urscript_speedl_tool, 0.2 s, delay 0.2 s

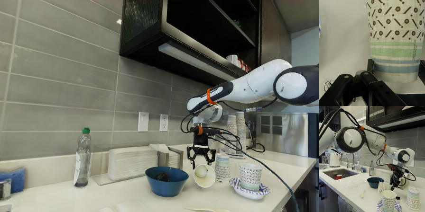R 212 224 752, -6 91 -42, -99 -1 12, 57. Camera 287, -1 -8 100, 100 -7 0

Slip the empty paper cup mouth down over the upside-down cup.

speedl(in_tool([0.016, -0.008, -0.034, 0.00, 0.00, 0.00]), a=5)
rq_move(82)
